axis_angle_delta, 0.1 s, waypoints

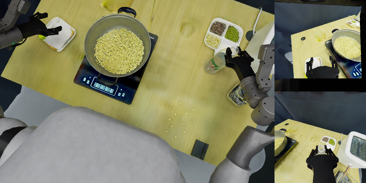R 500 -240 224, 81 41 -43, 45 -89 0, 28. L 366 438 199, 77 -29 -57, -36 -93 -2, 72. Camera 133 -8 887, 14 6 -99, 37 -93 0

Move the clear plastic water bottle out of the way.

right position: 0.1 0.1 -0.7; rotation: -0.06 -0.11 0.99 0.4; gripper: 4.6
left position: 0.0 0.0 -0.1; rotation: 0.86 0.44 -0.26 0.1
